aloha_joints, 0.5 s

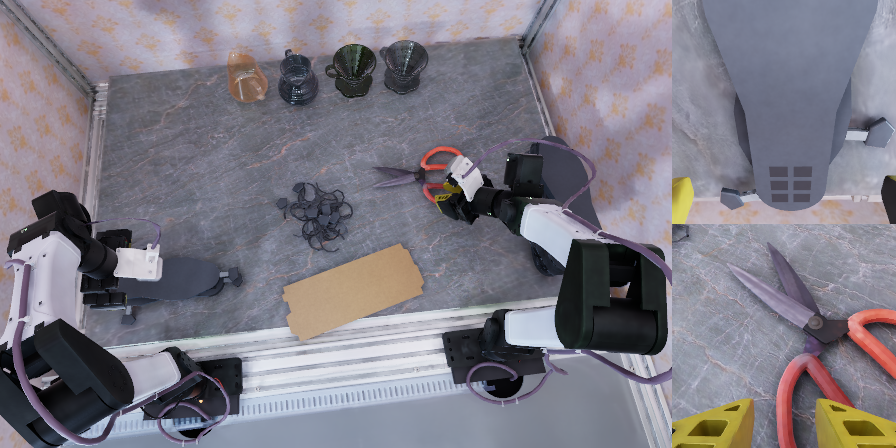R joints -12 86 34 -5 -40 -46, 321 -259 61, 52 55 -65, 72 -69 -1, 28. L joints 28 83 55 -60 -4 117, 215 418 90, 0 8 -100, -100 4 0, 92. Camera -4 3 878, 33 -2 -94, -11 -99 -2
[0.491, 1.453, 0.964, -1.041, -0.072, 2.047, 0.99, -0.204, 1.507, 0.586, -0.093, -0.702, -0.800, 0.30]

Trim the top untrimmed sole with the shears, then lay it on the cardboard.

[0.500, 1.521, 0.816, -0.803, -0.070, 2.056, 1.00, -0.169, 1.696, 0.516, 0.204, -0.683, -0.764, 0.30]
